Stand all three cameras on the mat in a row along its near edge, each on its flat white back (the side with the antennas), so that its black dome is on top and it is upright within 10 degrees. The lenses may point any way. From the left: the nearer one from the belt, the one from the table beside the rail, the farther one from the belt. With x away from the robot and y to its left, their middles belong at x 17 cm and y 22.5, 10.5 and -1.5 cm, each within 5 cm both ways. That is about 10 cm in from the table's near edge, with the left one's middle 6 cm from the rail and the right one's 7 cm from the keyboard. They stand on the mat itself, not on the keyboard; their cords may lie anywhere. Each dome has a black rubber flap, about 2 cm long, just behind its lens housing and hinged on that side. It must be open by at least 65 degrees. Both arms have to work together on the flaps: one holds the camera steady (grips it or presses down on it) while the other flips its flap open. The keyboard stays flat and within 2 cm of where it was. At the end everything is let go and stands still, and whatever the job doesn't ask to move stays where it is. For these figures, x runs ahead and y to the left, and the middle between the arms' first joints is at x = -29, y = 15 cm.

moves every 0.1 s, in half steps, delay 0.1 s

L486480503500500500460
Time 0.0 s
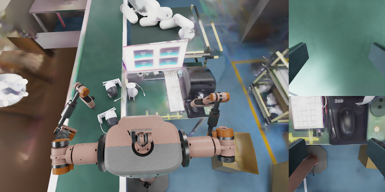C560 R595778391498596529600501504078e610778331 L386791400499600499574500433078e352758339

R496500500 L474466501498502500460
R494500500 L466456502500500500472
R496500500 L468454505500500500489
L482474501498502500494
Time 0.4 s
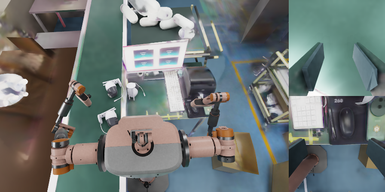C560 R595779391498596529600501503078e610778331 L381783401499600500574500433036e350755340

L496494500
L502506496
L504506496
L504506496
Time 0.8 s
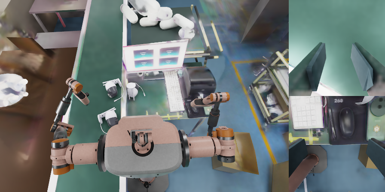C560 R595779391498596529600501503078e610778331 L379780401499600500574501433032e349753342

L504504496
L502504496
L502502498
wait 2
L502500498500502500500e500502498
L506498498500510498500e498500500
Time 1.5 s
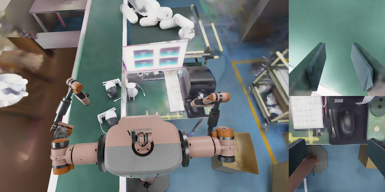C560 R595779391498596529600501504078e610778331 L379780401499600500574500433032e349753342

L512496497500520498500e496496500
L518494493500528496500e494494502
L522492491500538496500e492492502
L527490487500546494500e492488504
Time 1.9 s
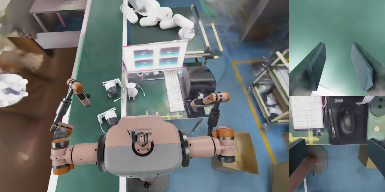C560 R595779391498596529600501504078e610778331 L381780400501600499564498424032e348752342

L529488483498552492500e490488506
L531486481498558492500e490486506
L535486478498562492500e490484508
L537486474500566492500e488484505
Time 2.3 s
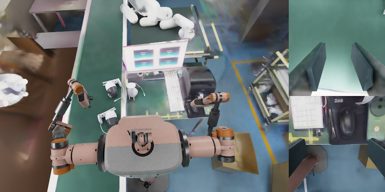C560 R595779391498596529600501504078e610778331 L387778397505600497531495405032e347750342

L535486470500568490500e486482505
L534486465498568490500e486482505
L532486461498570490500e488482505
L532486459499570488500e488482505
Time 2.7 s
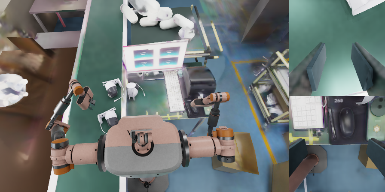C560 R595779391498596529600501504078e610778331 L396775389510599492474495404032e344746344

L530486457499568488500e488482505
L526486457499564488500e488482505
L522488457499562488500e490484504
L520488459497558488500e490484504
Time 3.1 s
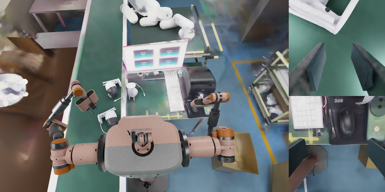C560 R595779391498596529600501504078e610778331 L402773381513598485430498429032e341743345

L518488461497552488500e492484504
L514490465498546490500e492488502
L511492468498538490500e492490502
L509494474498530492500e494490502
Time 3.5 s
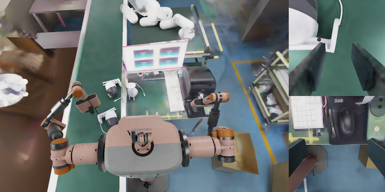C560 R595779391498596529600501504078e610778331 L405770373514597478409504459032e340740345

L505496480498522494500e496492502
L503496488500514498500e498496502
L502498496e500498502
hold
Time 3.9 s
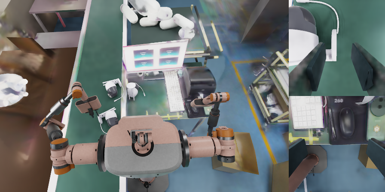C560 R595779391498596529600501504078e610778331 L406770369514596476404507472032e339739345

hold
hold
hold
R500500500500500500460 L502508498
R500500500500500500460 L506514498498498500500
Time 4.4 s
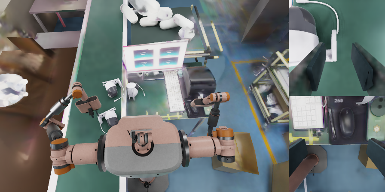C560 R595779391498596529600501504069e610778331 L406770369514596476404507472032e339739345

R500500500500500500472 L506516498
R500500500500500500488 L506518496
R500500500500500500495 L506520496
L508518496498500500500
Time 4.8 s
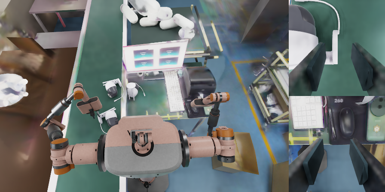C560 R595779391498596529600501504033e610778331 L407773369514596475404507471032e339740345

Re516496501 L508518496e496498500
Re518496501 L506518496498498500500e494494500
L502512496
L502510496
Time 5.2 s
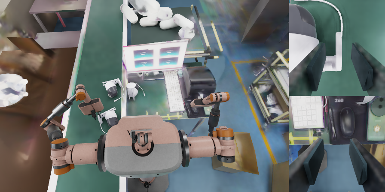C560 R595779391498596529600501504032e612778331 L409776368514596474404507471032e339741344

L502512496
L502512496
L502512496
L500510498
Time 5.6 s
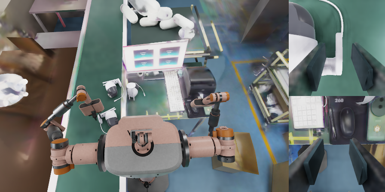C560 R595779391498596529600501504032e612778331 L409778368514595474405506471032e339742343

Re514496501 L500510498e492490500
Re516496501 L500508498e490488500
L500508496
L500506498
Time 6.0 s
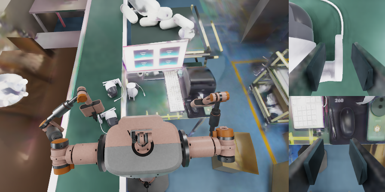C560 R595779391498596529600501504032e614777331 L410780367515595474405506471032e338741342

L500506498
L500506498
L500506498
L500506498e494490502
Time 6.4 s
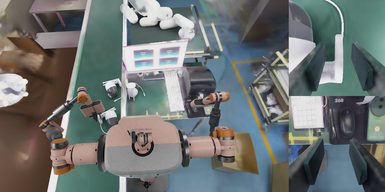C560 R595779391498596529600501504032e614777331 L410781367514595474405506471032e338741342

Re514496501 L502506500e492486504
Re516496501 L500506498
L500504498
L500504498
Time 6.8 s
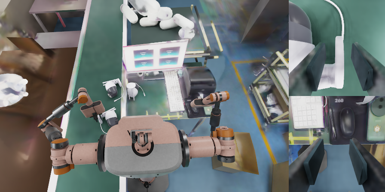C560 R595779391498596529600501504032e615777331 L410782366514595474405506471032e337740342

L500506498
L500506500
L500506498
Le494486504
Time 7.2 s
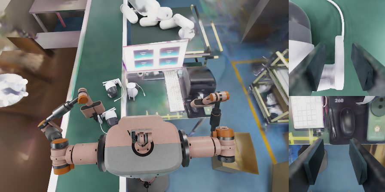C560 R595779391498596529600501504032e616777331 L410783366514596474405507471032e337740342

Le494486504
Re512496501
Re510496500
hold
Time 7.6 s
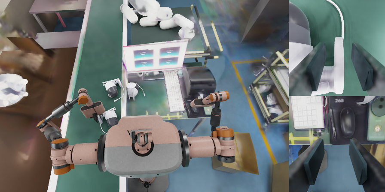C560 R595779391498596529600501504032e617776331 L410784366514595474405506471032e336739342

hold
hold
hold
L500500500500500500468
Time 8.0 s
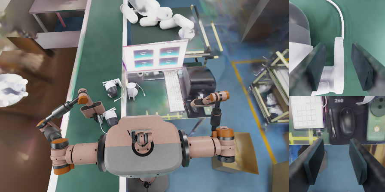C560 R595779391498596529600501504032e617776331 L410784366514595474405506471032e336739342

L500500500500500500468
L500500500500500500487
L500500500500500500493
L500500500500500502493
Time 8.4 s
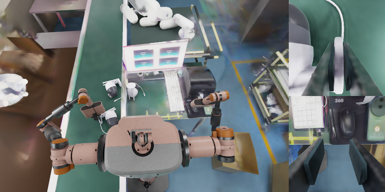C560 R595779391498596529600501504032e617776331 L410784366514595474404507471009e336739342

L500500500500500500493
L517476515
L535450530
L546436538
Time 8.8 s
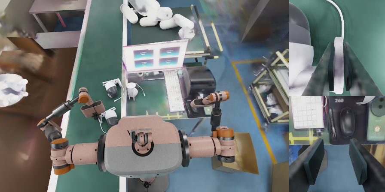C560 R595779391498596529600501504032e617776331 L411781367514595473405505470009e337738344

L548436536
L529462523
L510486508
hold
